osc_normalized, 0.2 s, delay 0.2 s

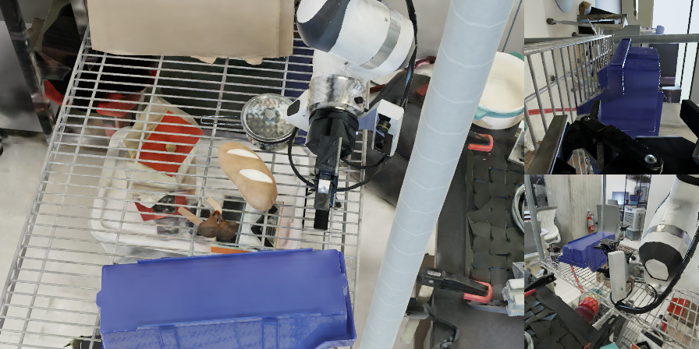R 510 101 102, -5 98 -21, 2 21 98, 88. Camera 478 701 1130, 11 -54 -84, -98 -20 0

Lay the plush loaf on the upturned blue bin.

[0.097, -0.078, 0.008, -0.297, 0.094, -0.128, -1.00]
